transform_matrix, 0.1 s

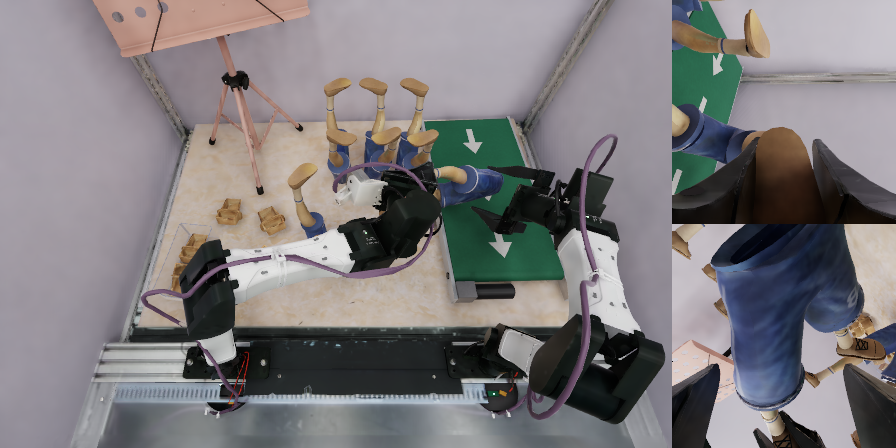R 325 -291 229, 76 43 -49, -62 26 -74, 93. L 311 -131 310, 98 -15 -14, 12 -16 98, 35. Camera -117 19 860, 50 3 -87, 0 -100 -4
right matrix: 0.193 -0.621 0.760 0.325 -0.863 0.261 0.433 -0.291 -0.467 -0.739 -0.486 0.229; gripper: 0.093
left matrix: 0.167 0.117 0.979 0.311 0.977 -0.156 -0.148 -0.131 0.136 0.981 -0.141 0.310; gripper: 0.035

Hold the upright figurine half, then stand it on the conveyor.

right matrix: 0.170 -0.581 0.796 0.354 -0.890 0.256 0.377 -0.292 -0.423 -0.772 -0.474 0.229
left matrix: 0.169 0.116 0.979 0.310 0.977 -0.154 -0.150 -0.131 0.133 0.981 -0.139 0.313; gripper: 0.000
